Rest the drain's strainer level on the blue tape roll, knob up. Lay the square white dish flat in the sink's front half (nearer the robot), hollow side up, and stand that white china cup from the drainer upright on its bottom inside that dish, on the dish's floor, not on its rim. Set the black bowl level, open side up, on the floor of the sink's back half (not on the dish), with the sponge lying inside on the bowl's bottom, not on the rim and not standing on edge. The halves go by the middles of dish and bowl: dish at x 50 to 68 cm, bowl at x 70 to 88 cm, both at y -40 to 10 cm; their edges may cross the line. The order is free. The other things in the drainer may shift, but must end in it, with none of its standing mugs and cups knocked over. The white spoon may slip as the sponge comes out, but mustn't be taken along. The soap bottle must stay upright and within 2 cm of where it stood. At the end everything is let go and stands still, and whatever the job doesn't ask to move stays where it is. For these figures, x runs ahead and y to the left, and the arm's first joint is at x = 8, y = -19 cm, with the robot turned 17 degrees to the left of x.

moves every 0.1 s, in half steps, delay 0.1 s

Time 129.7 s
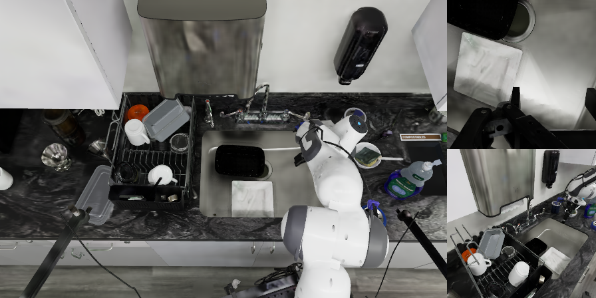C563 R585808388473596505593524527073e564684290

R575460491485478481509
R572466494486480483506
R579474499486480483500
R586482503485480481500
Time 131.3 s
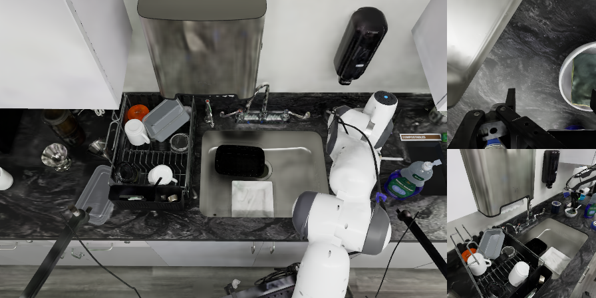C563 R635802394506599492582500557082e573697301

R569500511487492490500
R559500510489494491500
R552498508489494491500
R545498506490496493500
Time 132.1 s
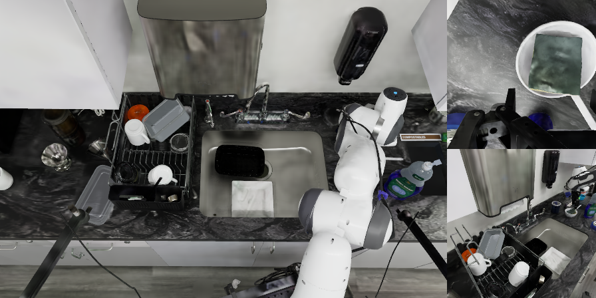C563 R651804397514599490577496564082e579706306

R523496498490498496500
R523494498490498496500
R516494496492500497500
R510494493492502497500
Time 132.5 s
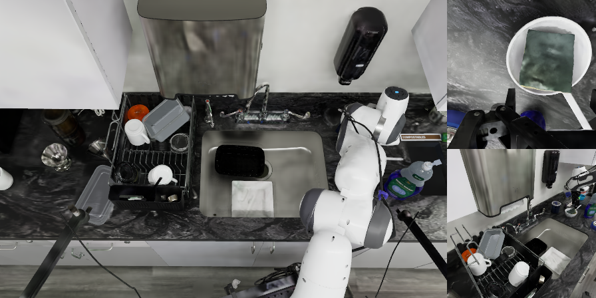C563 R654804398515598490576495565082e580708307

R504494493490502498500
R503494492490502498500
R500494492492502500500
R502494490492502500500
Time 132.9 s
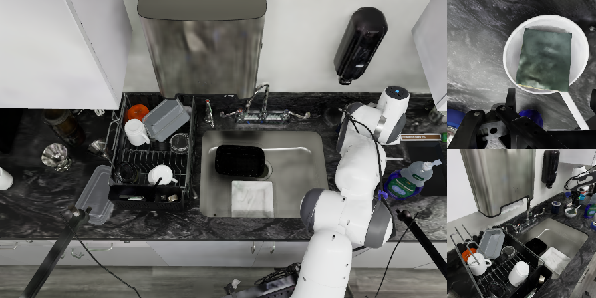C563 R655804398516598489576495565082e581709307

R502494493493502498500
R501496496
hold
hold
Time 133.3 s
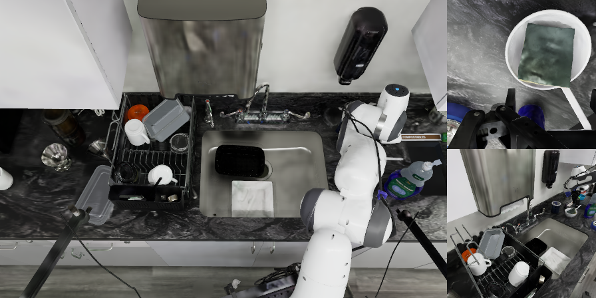C563 R655803397516598486576497565082e581710308

hold
hold
hold
hold
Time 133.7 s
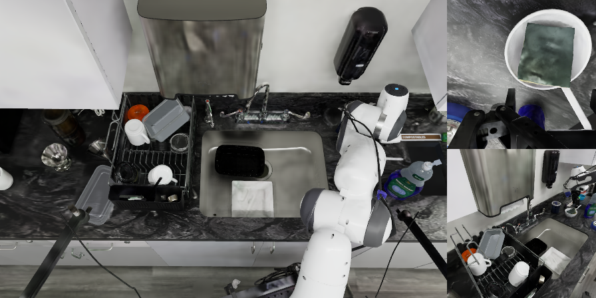C563 R655803397516598486576497565082e581711308

hold
R501522496500506500500
R504544493500510500500
R506562492500512500500
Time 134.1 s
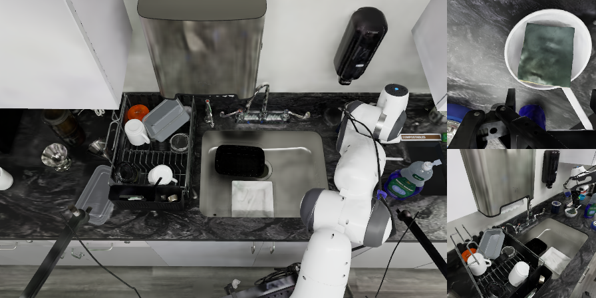C563 R655804397516598485577497564082e581712308

R507572493501512501500
R510566499504510501500
R510554504507508502500
R508542509507504502500
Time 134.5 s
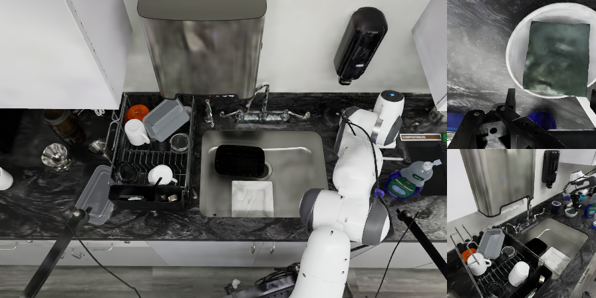C563 R656813394516597481580498559082e582715310

R507534510508502503500
R504522513510502502500
R504516516510502502500
R501510516508500503500
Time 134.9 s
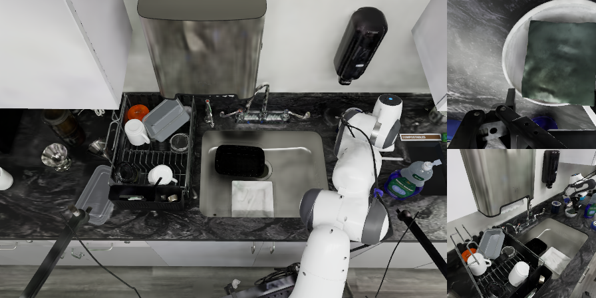C563 R657817394516597481581498558082e582717311

R500508514508500503500
R500506514508500503460
R500506514508500503460
R500506511508500503460
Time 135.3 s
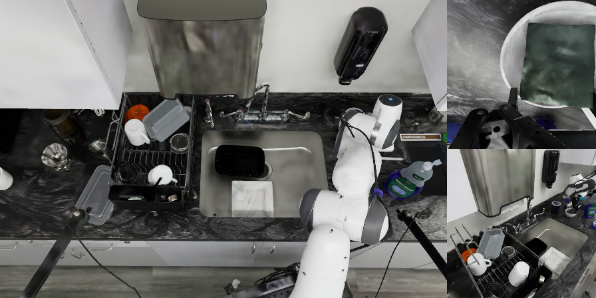C563 R657817394516597482581497558073e582717311

R500506506506500503460
R501506501503498503460
R499506499501498501460
R497504497500498500460
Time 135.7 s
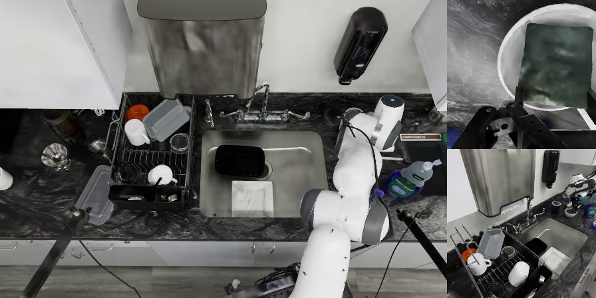C563 R657818396515598485582496557067e583718311

R497502497
R496502496
R496502496
R496502496
R496488496
R496472496
R492452494
R489432491
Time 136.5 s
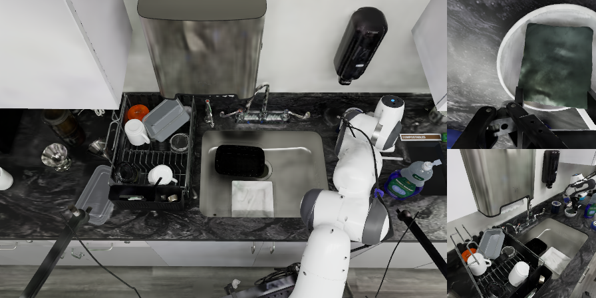C563 R658818396515598485581496558067e583717310

R479406484
R471388475
R471406473
R474432470493500504490
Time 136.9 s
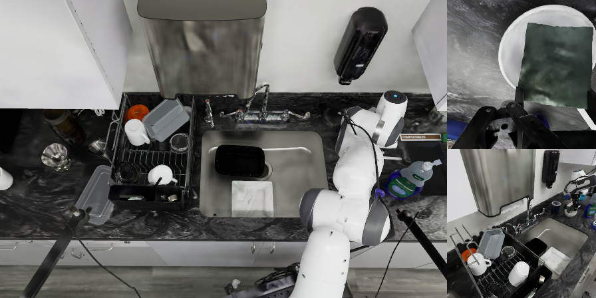C563 R657809397516598488581494558067e581713309

R481458471493500504490
R489476474493500501490
R492482477493500501490
R493480481493500501490
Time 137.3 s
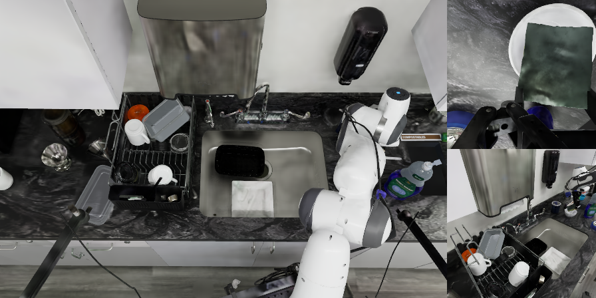C563 R655804396515598487581495558067e580709307

R493478484494500500490
R497480489
R499486493
R500494497
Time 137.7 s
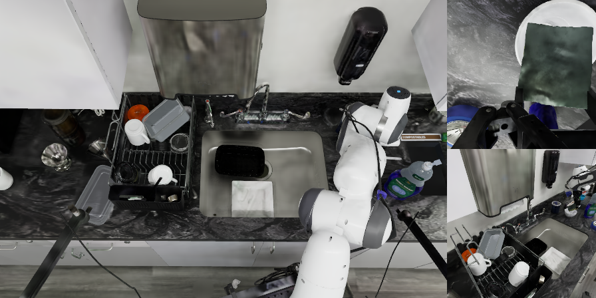C563 R654802394514598485581497559067e579707307

hold
R503506500
R501506501
R503504503
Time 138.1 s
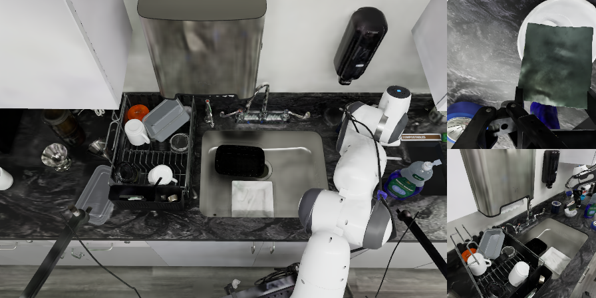C563 R654801393515598485581497559067e579707306

R503502506
R503502506
R503502506
R503502506
R503502506
R503502506
R503502506
R504502504
R504502504
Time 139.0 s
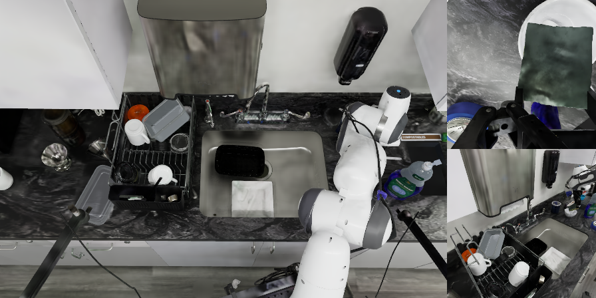C563 R654802393514598485581497558067e579706306

R504502504
R504502504
R474502502500486500490
R443502502500472500490
R438502499499470501490
R417500489497462503490
R406494480497456506490
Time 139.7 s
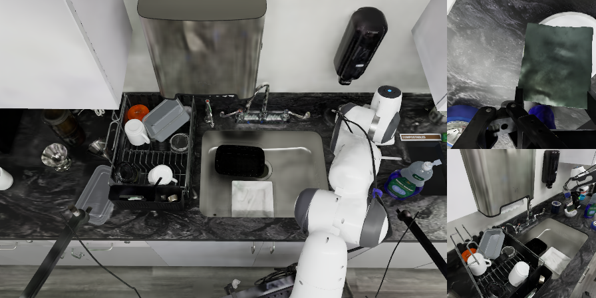C563 R649803396518597486575496566067e576705306

R420490475498462507490
R410488470498460510490
R403488469498456510490
R417488469500460508490
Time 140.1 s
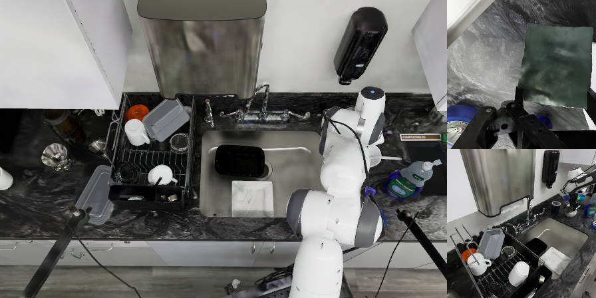C563 R639803396520597487562497578067e570700304

R407490470500458508490
R402490470500454508490
R416490470498462507490
R409490472498458507490
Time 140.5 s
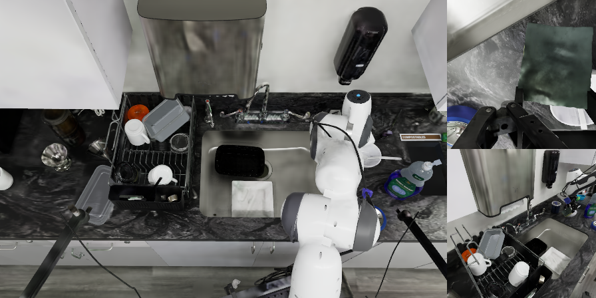C563 R627803395521597490547499588067e566695301

R403490471498454507490
R418490473498460507490
R413492473498458507490
R409492474498454507490
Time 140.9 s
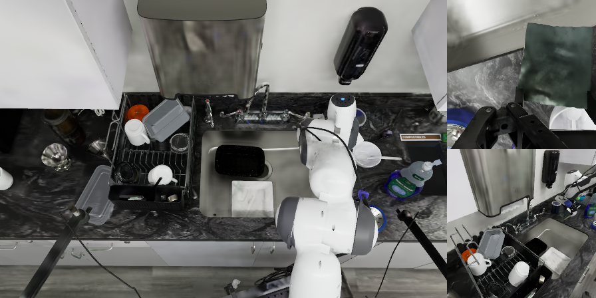C563 R616803395522597493529500596067e562690297

R424492476498462507490
R416492476498458507490
R411494480498454507490
R425494480498462507490
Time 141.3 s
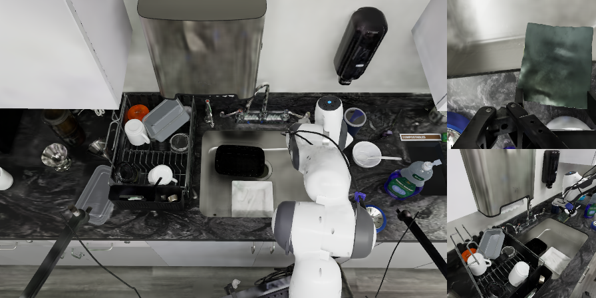C563 R605804395521598496511502599067e560687294

R418496482498458507490
R415498484499454504490
R430496485499462504490
R422498486499458504490
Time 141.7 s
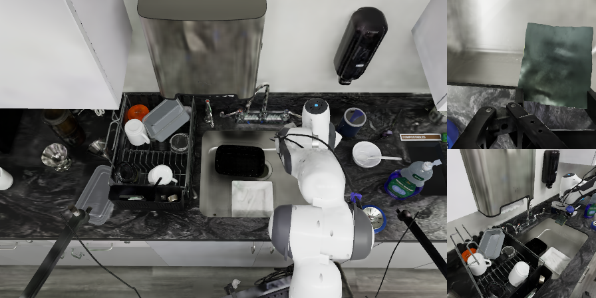C563 R593805395520598499492503600067e558686292

R417500489499454504490
R432498488499462504490
R425502489499460504490
R420504492499456504490
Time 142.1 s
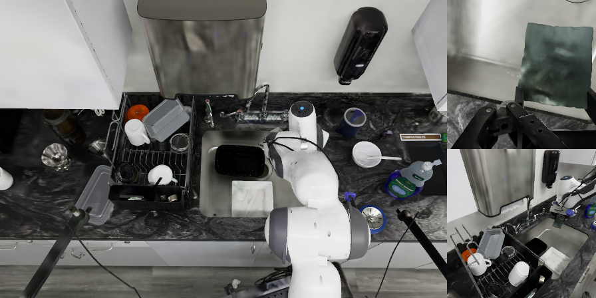C563 R582807396519598501474504597067e555685292

R434500492499460504490
R427504493499458504490
R422506497499456504490
R436506497499462504490
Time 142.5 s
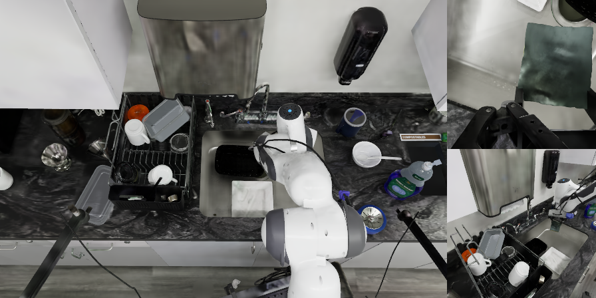C563 R571809397517598504457504590067e554685292

R431510500499458504490
R425514503500454503490
R438514505499462501490
R431518506499460501490
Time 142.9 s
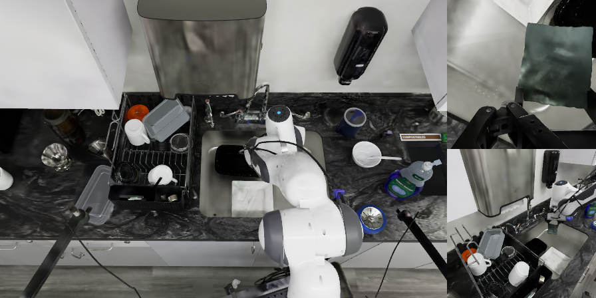C563 R560811398515599507440504580067e552686292

R425520509499456501490
R438516510499462501490
R432520516499458501490
R428522520499456501490
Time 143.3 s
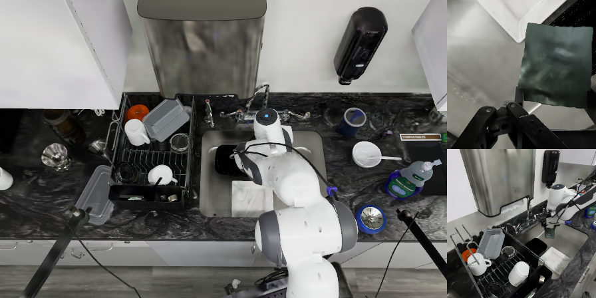C563 R548814399513599508425504567067e550687293

R440518522499462501490
R439530529499462501490
R440540536499462501490
R450538535500468503490
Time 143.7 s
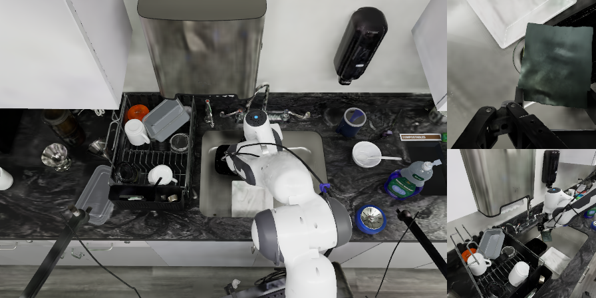C563 R540817401511599509416504554067e548690295

R455552540500470503490
R460562545500472503490
R462566547499472501490
R465574553499474501490
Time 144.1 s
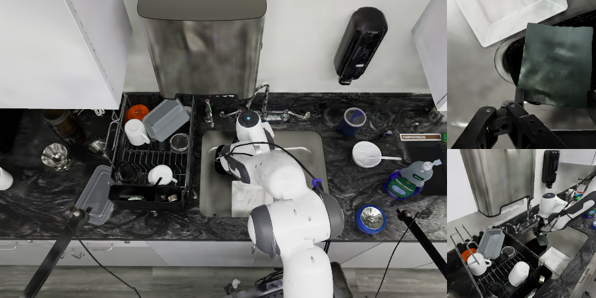C563 R533824405508599510409504542067e547696301

R466580557500476503490
R469584560500478503490
R479564551501482501490
R482566551501486501490
